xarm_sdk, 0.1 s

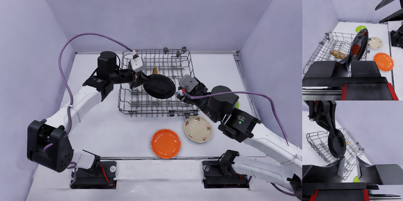R 267 -88 324, 82 56 -15, 53 -62 57, 39. L 337 54 268, 29 -93 -24, -96 -27 -10, 5. Camera -117 47 858, 50 -1 -86, -1 -100 1
right.set_servo_cartesian([266.8, -88.1, 324.3, 105.0, -53.8, 112.1])
right.set_gripper_position(399)
left.set_servo_cartesian([337.4, 54.3, 268.1, -157.8, -74.9, -95.5])
left.set_gripper_position(52)

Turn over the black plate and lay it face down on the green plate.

right.set_servo_cartesian([266.6, -79.7, 331.5, 99.9, -60.0, 119.9])
right.set_gripper_position(402)
left.set_servo_cartesian([353.7, 53.8, 307.7, -101.1, -61.9, -148.1])
left.set_gripper_position(0)
